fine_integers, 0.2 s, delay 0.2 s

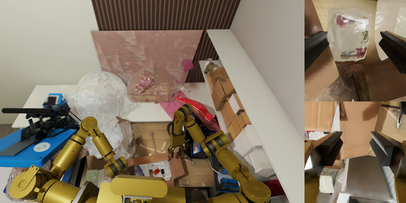R 334 -183 187, -21 -6 -98, 32 -95 -1, 44. L 200 219 61, 4 24 -97, -14 96 23, 76. Camera -102 -38 1292, 63 4 -77, 6 -100 1
33407,-18306,18668,30535,5070,-3430,4402,20042,21888,6055,-2106,30552,3722,7638

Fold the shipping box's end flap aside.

33391,-18290,18669,30537,5087,-3434,4429,20912,21950,2741,-1374,30258,3325,7730
